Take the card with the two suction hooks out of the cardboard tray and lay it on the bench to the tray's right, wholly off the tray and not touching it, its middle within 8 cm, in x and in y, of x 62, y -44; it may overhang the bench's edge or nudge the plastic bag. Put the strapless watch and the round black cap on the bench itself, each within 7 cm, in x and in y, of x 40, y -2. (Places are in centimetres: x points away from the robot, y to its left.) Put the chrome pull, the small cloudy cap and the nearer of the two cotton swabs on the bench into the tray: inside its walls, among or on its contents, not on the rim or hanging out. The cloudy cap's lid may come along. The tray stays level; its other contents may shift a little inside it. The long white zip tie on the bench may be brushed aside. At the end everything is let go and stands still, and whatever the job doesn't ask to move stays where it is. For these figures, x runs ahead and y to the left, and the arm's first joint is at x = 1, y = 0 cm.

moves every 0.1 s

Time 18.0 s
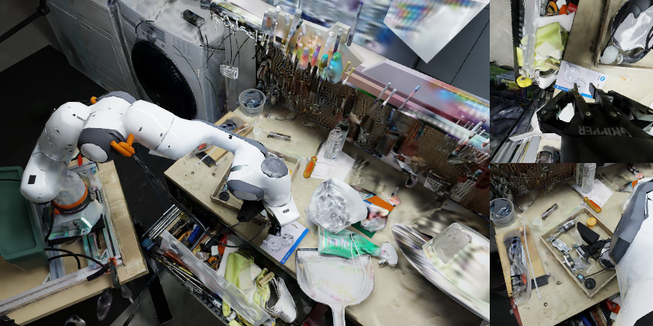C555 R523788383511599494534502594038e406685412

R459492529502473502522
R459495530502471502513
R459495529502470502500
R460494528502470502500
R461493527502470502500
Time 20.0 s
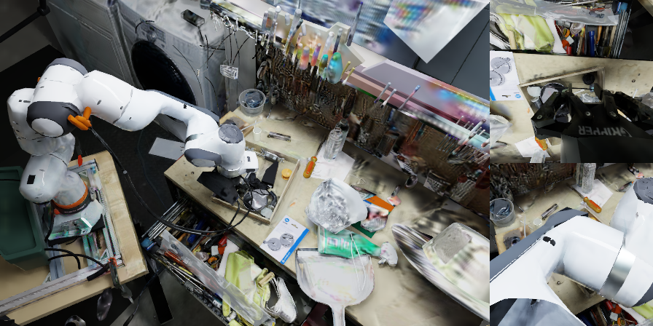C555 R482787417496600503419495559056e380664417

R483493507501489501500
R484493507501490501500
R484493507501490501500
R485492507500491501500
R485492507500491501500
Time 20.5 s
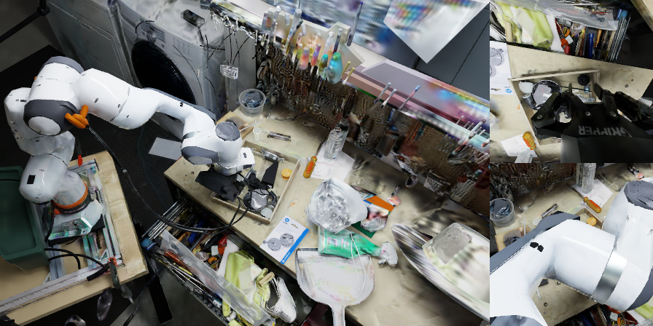C555 R479787420495600503414494551056e378663417

R487492506501493501500
R489492504501495501500
R491492502501496501500
R492492502501497501500
R492493502
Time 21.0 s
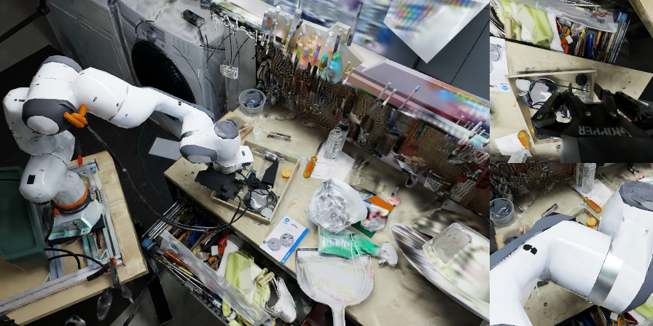C555 R478787421494600503412494547056e377663417

R492493502
R493493501
R495495501
R497497500
hold
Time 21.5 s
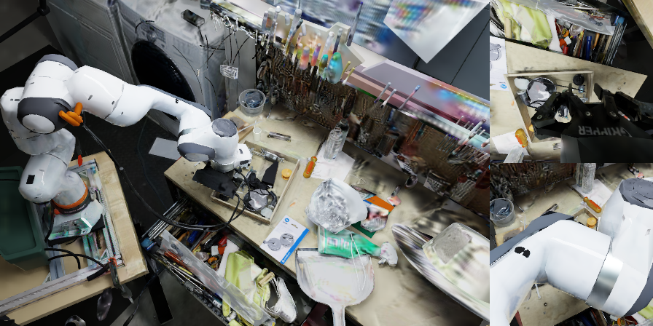C555 R476785421494600503411493545056e375662417

hold
R501502502
R502501502
R502501502
R502501501
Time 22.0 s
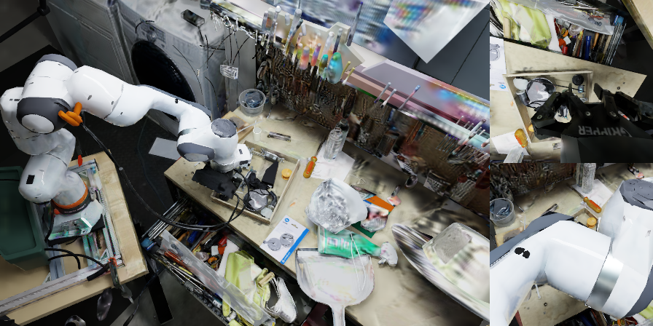C555 R475785421493600503411493546056e375662417

R502501500
R502501500
R502501500
R502501500
R503514500500500500490
R504525501500500500490
R504525501500500500492
R505529501
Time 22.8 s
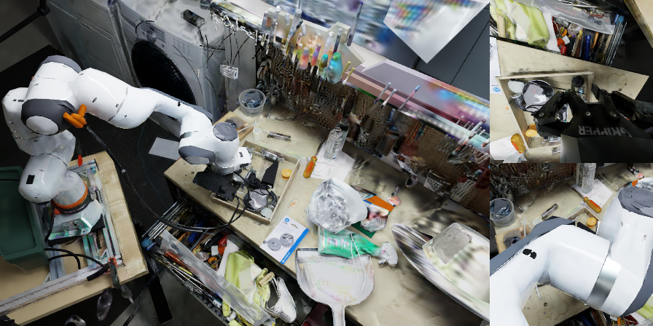C555 R475790421492600504412491546045e378663417

R506528501
R506522501
R504520502
R503517503
R502515504499500497500
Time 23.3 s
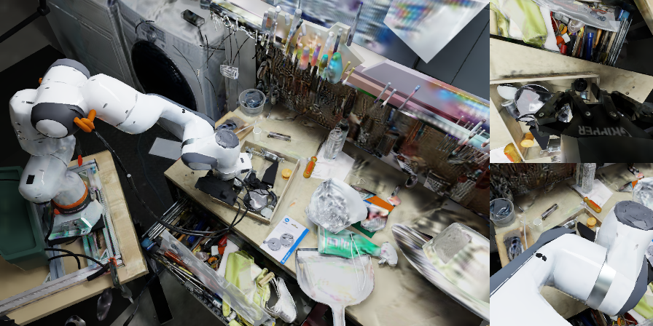C555 R475797421491600504412490546045e382665417

R502514505499500497500
R501512505
R500513504
R500514504
R499516504
